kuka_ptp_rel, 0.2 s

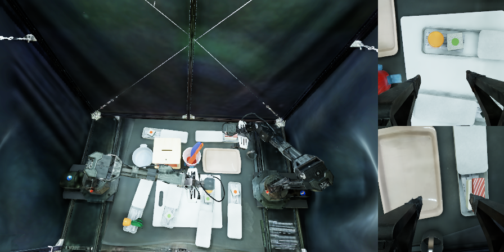R joints -62 -11 37 27 53 -73, 236 -249 131, 2 42 -91, 100 -4 0, 63. L joints -4 20 -9 3 54 -7, -31 -66 153, 1 -40 -92, -100 -1 -1, 63. Camera -212 -6 1234, 43 0 -90, 3 -100 2

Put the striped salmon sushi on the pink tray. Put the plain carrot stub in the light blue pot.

R: PTP_REL {A1 -1.48, A2 4.62, A3 -3.60, A4 -2.82, A5 0.61, A6 -0.26}
L: PTP_REL {A1 0.55, A2 6.52, A3 -9.16, A4 -0.99, A5 5.61, A6 1.39}
